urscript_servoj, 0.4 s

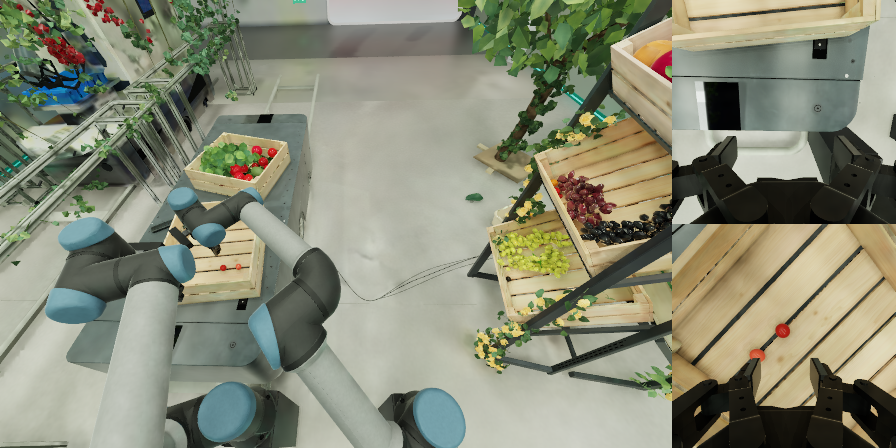R joints -134 -35 37 -100 -89 -96, 502 478 181, 8 12 -99, 61 78 14, 45. L joints -162 -117 117 -89 -91 17, 240 471 311, -2 -2 -100, 2 -100 2, 85. Camera -53 -35 978, 65 4 -76, 3 -100 -3
servoj([-2.3390, -0.6057, 0.6416, -1.7446, -1.5488, -1.6686]) # right
rq_move(121) # right
servoj([-2.8188, -2.0352, 2.0419, -1.5617, -1.5801, 0.3027]) # left
rq_move(1) # left

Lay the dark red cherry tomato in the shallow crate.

servoj([-2.3398, -0.6278, 0.6285, -1.7121, -1.5488, -1.6693]) # right
